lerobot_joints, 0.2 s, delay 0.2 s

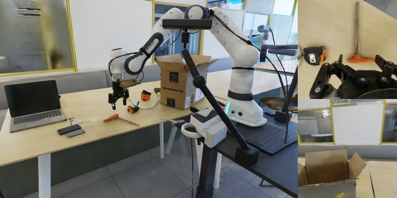R joints 37 44 19 -95 -20 137 42, 401 551 83, 0 0 -100, -41 91 0, 84. Camera -585 926 496, 81 -48 -33, -51 -86 0
{"j1.pos": 36.9, "j2.pos": 44.1, "j3.pos": 19.4, "j4.pos": -95.4, "j5.pos": -19.9, "j6.pos": 136.7, "j7.pos": 41.5, "grip.pos": 100}

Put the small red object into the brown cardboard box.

{"j1.pos": 37.3, "j2.pos": 47.3, "j3.pos": 18.9, "j4.pos": -94.3, "j5.pos": -21.1, "j6.pos": 138.6, "j7.pos": 41.3, "grip.pos": 91}
